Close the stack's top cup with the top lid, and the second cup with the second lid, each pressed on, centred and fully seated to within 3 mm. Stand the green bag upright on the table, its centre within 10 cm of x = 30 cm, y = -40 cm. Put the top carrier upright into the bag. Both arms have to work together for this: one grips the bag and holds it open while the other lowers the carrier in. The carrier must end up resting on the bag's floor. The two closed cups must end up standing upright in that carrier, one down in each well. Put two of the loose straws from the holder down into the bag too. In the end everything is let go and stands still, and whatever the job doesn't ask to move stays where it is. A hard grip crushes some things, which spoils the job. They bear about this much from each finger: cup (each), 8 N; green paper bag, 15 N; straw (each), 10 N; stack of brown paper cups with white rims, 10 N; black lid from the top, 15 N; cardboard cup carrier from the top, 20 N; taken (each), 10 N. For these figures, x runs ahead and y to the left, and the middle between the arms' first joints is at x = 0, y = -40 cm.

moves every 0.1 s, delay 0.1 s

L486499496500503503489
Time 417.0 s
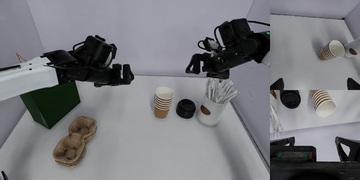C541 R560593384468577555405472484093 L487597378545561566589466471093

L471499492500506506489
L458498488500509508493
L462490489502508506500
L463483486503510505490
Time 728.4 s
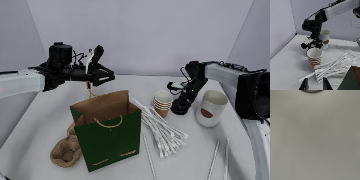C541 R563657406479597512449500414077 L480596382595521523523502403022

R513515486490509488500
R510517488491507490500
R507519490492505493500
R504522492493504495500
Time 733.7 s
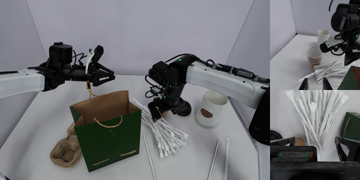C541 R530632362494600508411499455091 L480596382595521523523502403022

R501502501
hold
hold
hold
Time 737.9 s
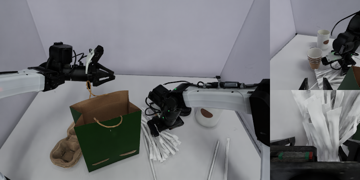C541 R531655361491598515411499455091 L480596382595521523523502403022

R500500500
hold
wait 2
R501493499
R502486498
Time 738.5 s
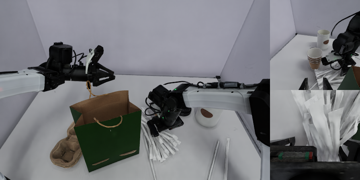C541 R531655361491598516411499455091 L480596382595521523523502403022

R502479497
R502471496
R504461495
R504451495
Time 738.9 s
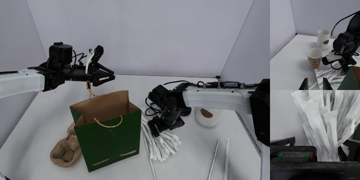C541 R532654360494599514410501456091 L480596382595521523523502403022

R505440496503499504500
R508431495504499505500
R511429494503499504500
R514430492502499503500
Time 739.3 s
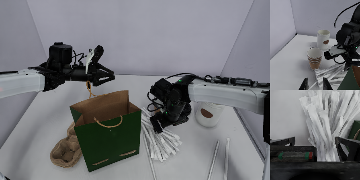C541 R533643358494599514410501455091 L480596382595521523523502403022

R512448493502499503500
R510465494
R507477495
R504483498
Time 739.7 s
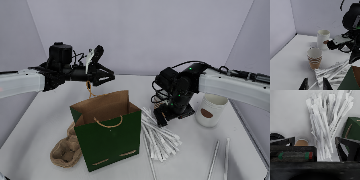C541 R535632356493599515410500455091 L480596382595521523523502403022

R503483499
R502483500502499503500
R501483501502499503500
R500485502502499503500
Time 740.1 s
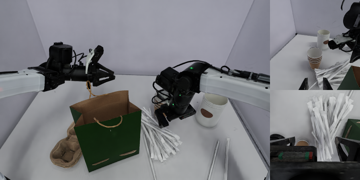C541 R536631355494599514411501455091 L480596382595521523523502403022

R499490503
R499496502
hold
R499502500
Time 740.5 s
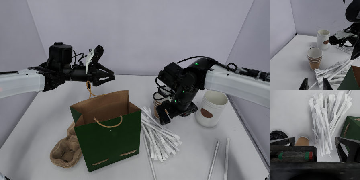C541 R536628356491598516411500454091 L480596382595521523523502403022

R498502500
R499503500
R499502500
R499502500
R499502500
R499502501
R499502501
R500502501
R499502501
R500502500
R499502500
R499502501
R500502500
R497503502499501500500
R495505503
R493506504498501499500
R492507503498502499500
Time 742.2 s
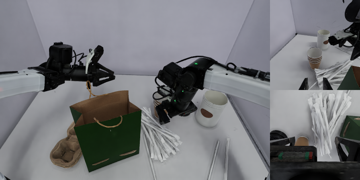C541 R536628357491598516411499454091 L480596382595521523523502403022

R492507503497502499500
R493507501497502498500
R492506500497502498500
R493507499497502498500
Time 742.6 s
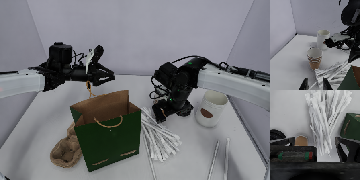C541 R533629359492598515411499455091 L480596382595521523523502403022

R494507498496502498500
R495507498496502498500
R494507498496502498500
R493507498496501498500
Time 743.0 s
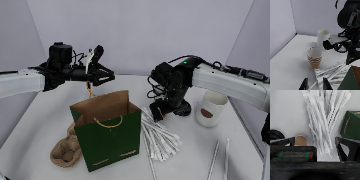C541 R531631361492599514410499457091 L480596382595521523523502403022

R493508497496501497500
R493507497496501497500
R493508496496501497500
R493507495496501497500
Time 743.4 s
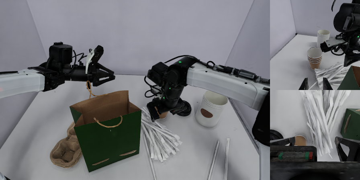C541 R529632362493599512409499458091 L480596382595521523523502403022

R492508495496501498500
R492507494496501498500
R491508494496501497500
R491507494496501497500
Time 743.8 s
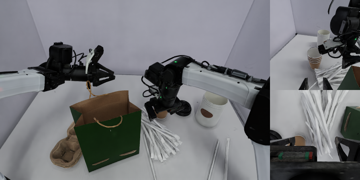C541 R527634364494599511408499460091 L480596382595521523523502403022

R491508494496501497500
R493509493496500497500
R493509493496500497500
R493510493496500497500
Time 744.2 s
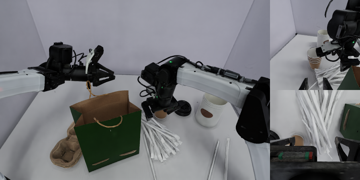C541 R525635365495599510408499461091 L480596382595521523523502403022

R493509493496500498500
R495510492496500498500
R496510492497500498500
R496511493497500498500
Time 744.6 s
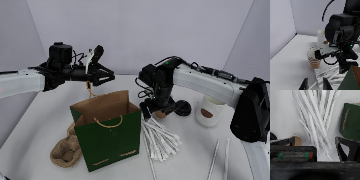C541 R523637366495600508408499462091 L480596382595521523523502403022

R495512493497500498500
R496514493497500498500
R496514493498500498500
R496513493
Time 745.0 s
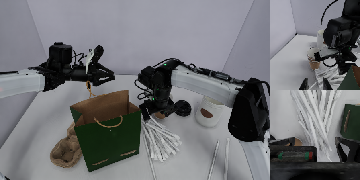C541 R523640366497600506407499462091 L480596382595521523523502403022

R496514493
R497517492
R499520491497499497500
R499520491497499497500
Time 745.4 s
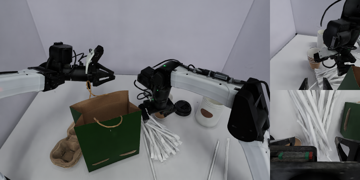C541 R522641366495600507407499463091 L480596382595521523523502403022

R499521491497499497500
R500522491497499497500
R500522491497499497500
R500522491498499498500
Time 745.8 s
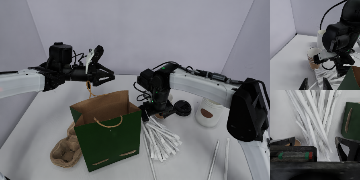C541 R522643366496600507407499463091 L480596382595521523523502403022

R500521491498499498500
R500521491498499498500
R499518492
R499518493
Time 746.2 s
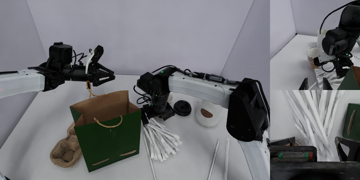C541 R522647366496600507407499463091 L480596382595521523523502403022

R500519492498499498500
R500519491498499497500
R500520491497499497500
R501522491497499497500
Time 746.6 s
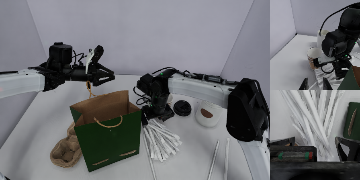C541 R522649367495600508407498463091 L480596382595521523523502403022

R501523490497499497500
R502523490497499497500
R501521491497499497500
R501521491498499497500
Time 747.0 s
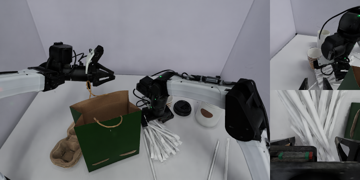C541 R522652367496600507407499463091 L480596382595521523523502403022

R501521491498499497500
R502519490497499497500
R501515490497499498500
R501513490497499498500
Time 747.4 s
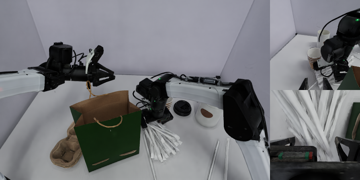C541 R521654367496600507407499463091 L480596382595521523523502403022

R502512490497499497500
R502512490497499497500
R503512489497499497500
R503511490497499497500
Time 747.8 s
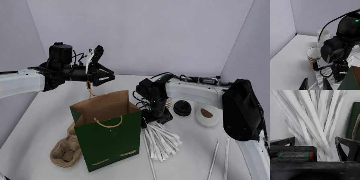C541 R521655367496600507407499463091 L480596382595521523523502403022

R502508492
R499503496
hold
hold
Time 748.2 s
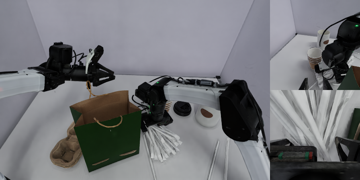C541 R522657365498600505408500462091 L480596382595521523523502403022

hold
hold
R501499500500500500482
R501499500500500500482
R500499500500500500487
